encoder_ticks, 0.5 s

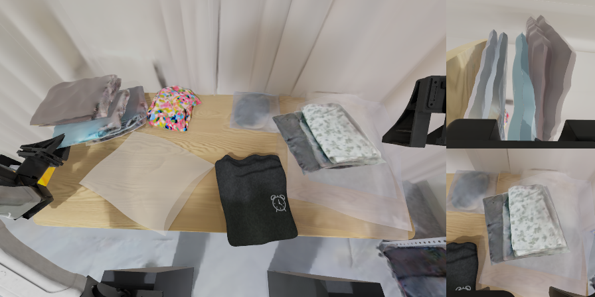R joints 0 78 97 -68 0 0, 303 -290 302, 65 1 -76, 0 -100 0, 73. L joints 53 139 68 74 58 -98, 425 573 94, 100 -10 3, -2 10 99, 19. Camera 98 46 571, 54 2 -84, 4 -100 0
2045,2938,3153,1269,2045,2045,73,2650,3634,2825,2890,2711,933,19

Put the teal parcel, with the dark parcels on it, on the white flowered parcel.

2045,2938,3153,1269,2045,2045,73,2650,3617,2828,2921,2717,937,0
